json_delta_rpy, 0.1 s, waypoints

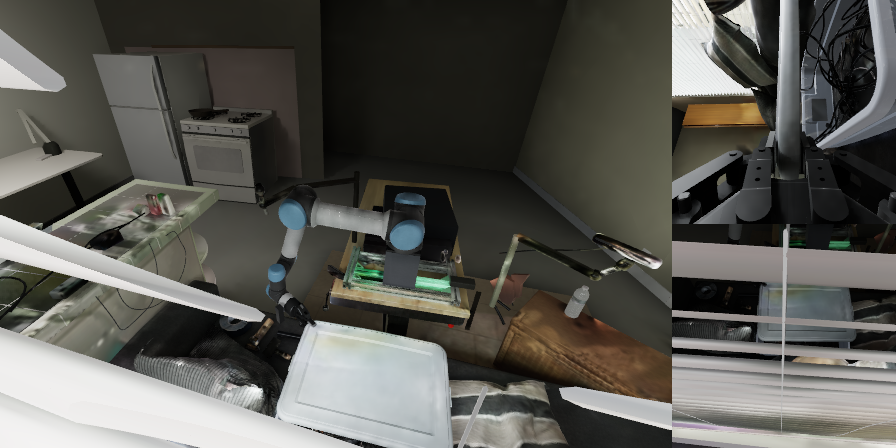R 275 -339 -98, 54 84 -3, -3 -2 -100, 18. Camera 1152 -27 990, -82 -20 -53, -23 97 0

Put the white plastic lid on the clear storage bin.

{"arm": {"position": {"x": 57.5, "y": 1.1, "z": -23.5}, "rotation": {"roll": -0.4, "pitch": 1.9, "yaw": -1.6}, "grip": 0.00}}
